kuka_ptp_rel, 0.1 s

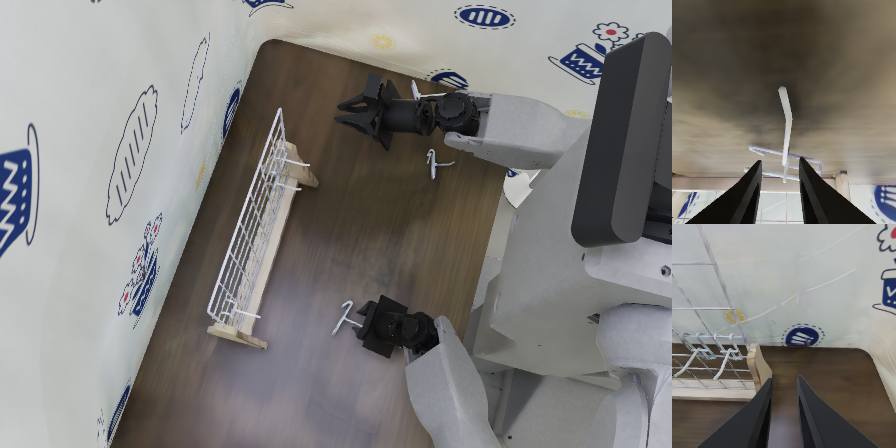R joints 31 -5 -1 125 -7 -25 -1, 444 -223 271, 93 6 -38, 4 -100 -4, 20. L joints -4 39 -58 -105 -120 -15 51, 317 92 35, 56 -5 -83, 8 100 -1, 29. Camera 311 264 1431, 7 -24 -97, -96 -28 0

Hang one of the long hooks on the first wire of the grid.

L: PTP_REL {A1 0.03, A2 -0.23, A3 -0.22, A4 0.46, A5 -0.15, A6 0.24, A7 -0.05}
L: GRIP(30.1)
